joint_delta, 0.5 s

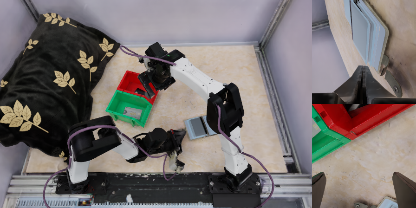R joints 38 121 112 -57 -5 1, 370 -4 135, 25 33 -91, 62 -78 -11, 77. L joints -67 114 37 51 5 93, 202 -116 47, 27 -86 -42, -13 40 -91, 0. Camera -161 -34 953, 49 4 -87, 0 -100 -4

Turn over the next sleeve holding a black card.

R448408341440532561501
